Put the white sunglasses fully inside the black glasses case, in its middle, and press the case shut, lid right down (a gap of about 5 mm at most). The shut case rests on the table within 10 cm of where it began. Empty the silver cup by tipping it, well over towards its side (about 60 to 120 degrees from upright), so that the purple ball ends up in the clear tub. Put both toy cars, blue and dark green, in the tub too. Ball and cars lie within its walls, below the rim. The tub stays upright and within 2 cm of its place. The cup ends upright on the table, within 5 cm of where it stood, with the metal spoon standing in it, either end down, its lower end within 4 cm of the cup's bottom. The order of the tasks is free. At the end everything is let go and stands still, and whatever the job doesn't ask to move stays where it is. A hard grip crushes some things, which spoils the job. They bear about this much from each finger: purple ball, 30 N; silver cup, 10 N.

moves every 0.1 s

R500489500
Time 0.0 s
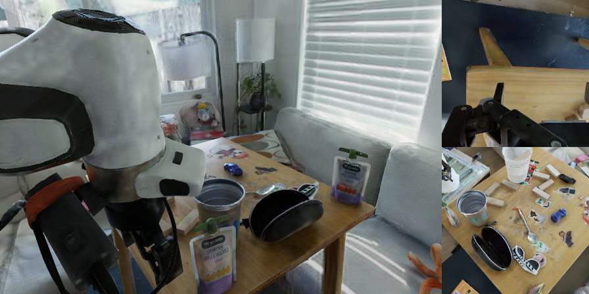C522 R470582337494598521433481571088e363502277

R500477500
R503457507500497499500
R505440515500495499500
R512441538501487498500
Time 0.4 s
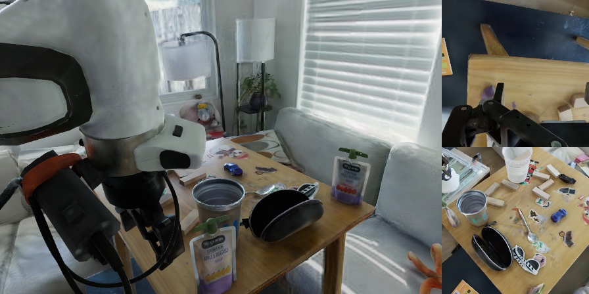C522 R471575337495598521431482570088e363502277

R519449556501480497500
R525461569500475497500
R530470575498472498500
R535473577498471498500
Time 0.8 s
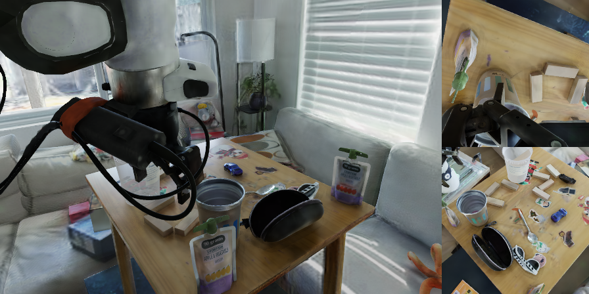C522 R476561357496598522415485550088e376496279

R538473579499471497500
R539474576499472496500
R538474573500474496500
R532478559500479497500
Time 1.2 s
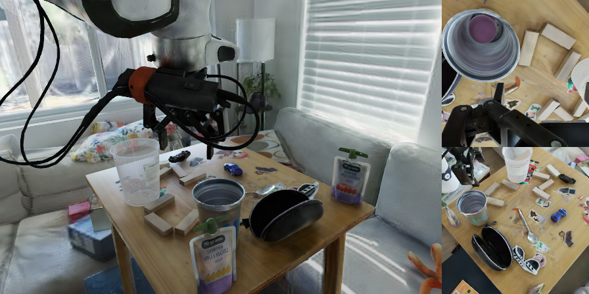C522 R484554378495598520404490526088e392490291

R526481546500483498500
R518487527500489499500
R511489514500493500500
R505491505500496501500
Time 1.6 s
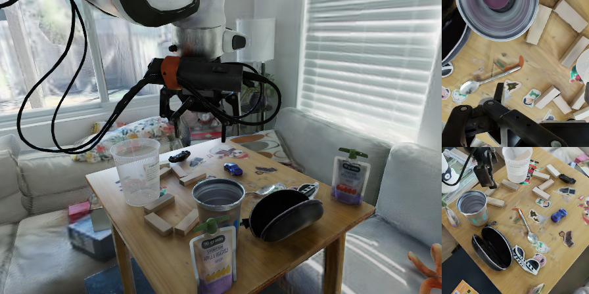C522 R490552387496598518401493515088e398488300

R502492502
R500493501
R500494501
R501495502
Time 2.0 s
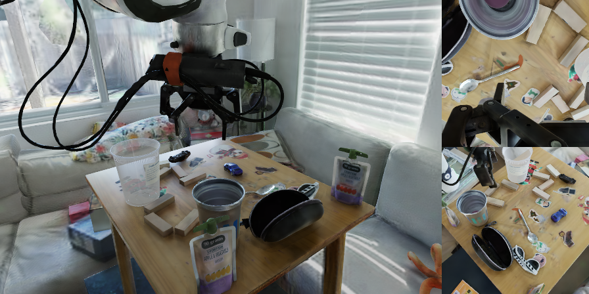C522 R490551387495598519401492514088e399488300

R501497502
R501499502
hold
hold
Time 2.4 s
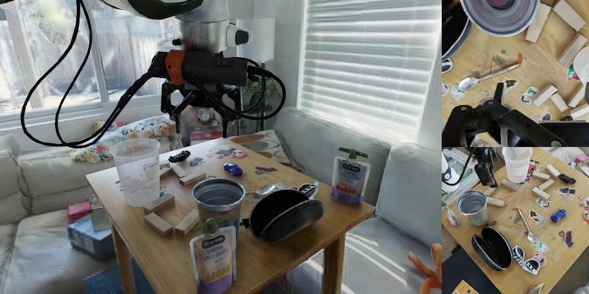C522 R490550387494598519401492513088e399488301

hold
hold
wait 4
R504505509504497500500
R508511518507493501500
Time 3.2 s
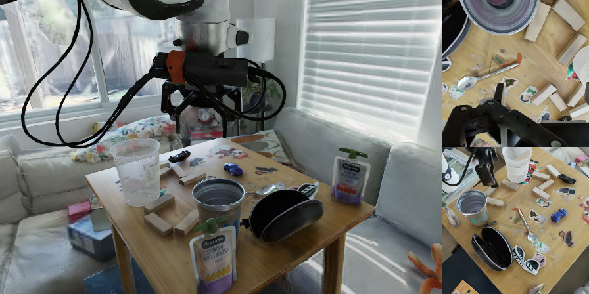C522 R490551388493598520401490511088e400488302

R519523536513486501489
R529533552517481500489
R537542564520477500483
R542547570521475499492
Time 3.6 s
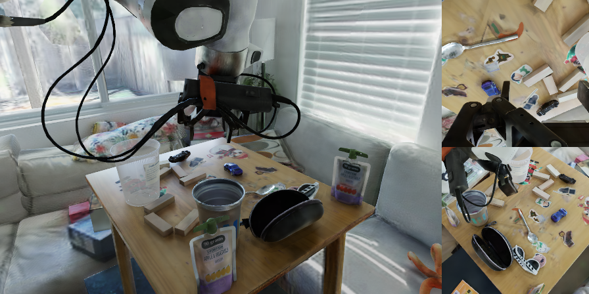C522 R494558402484592536401487489072e407488309

R546548572521474498475
R548547573521473498483
R548545570520474497485
R545543567519475498495
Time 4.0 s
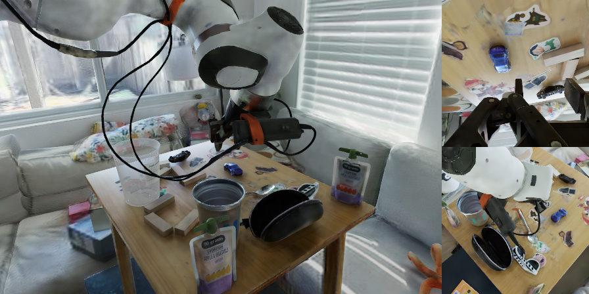C522 R504571423472581551408493461051e420493329

R538536552515479499500
R532528541512484499500
R523517524507490499500
R515506512504495499500
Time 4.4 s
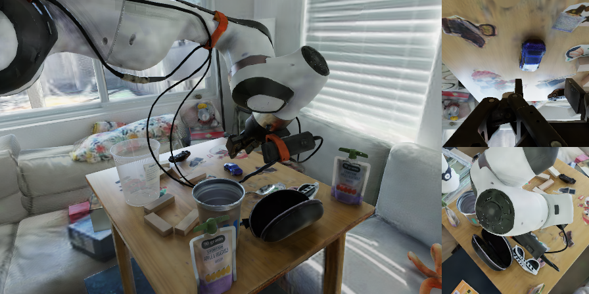C522 R512580435464575555416499446052e432503343

R509499504
R505496501
R504497499
R503500498
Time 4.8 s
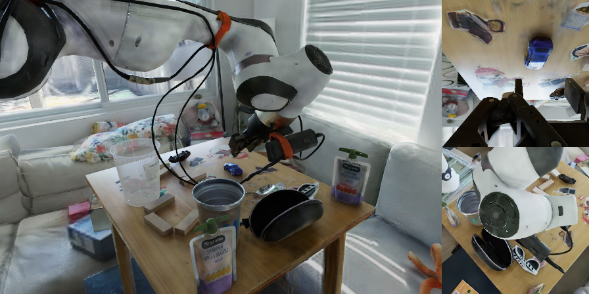C522 R513579436464575556417501445052e433504344

R503502498
R502502498
hold
hold
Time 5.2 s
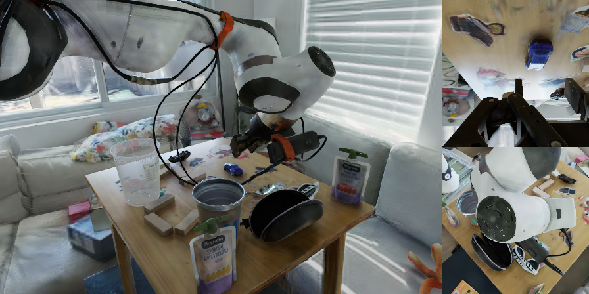C522 R514579435464574556416500445052e434504344

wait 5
R497509502500501500500
R494518504500503500500
R492527507500504500500
R491531508500505500500
